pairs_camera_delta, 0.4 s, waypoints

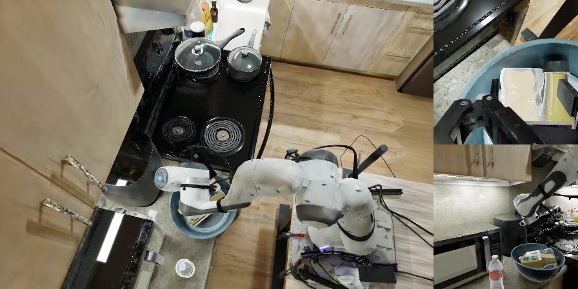R -30 160 1236, 45 14 88, 59 69 -41, 66. Camera 1290, -1 -45 -89

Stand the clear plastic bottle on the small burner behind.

position x=-15 y=+53 z=+62 rotation rx=-0.1 ry=+0.1 rz=+0.0 grip=-1
